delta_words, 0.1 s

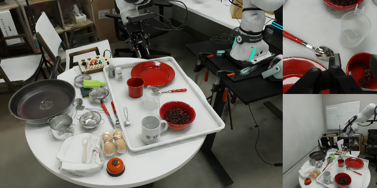R 8 593 1026, 32 78 -54, -83 -5 -56, 43. Camera 812, 0 63 77, 100 0 0

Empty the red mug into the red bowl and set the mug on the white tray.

R left 64 down 51 away 2 cw 19 tipright 10 open 1
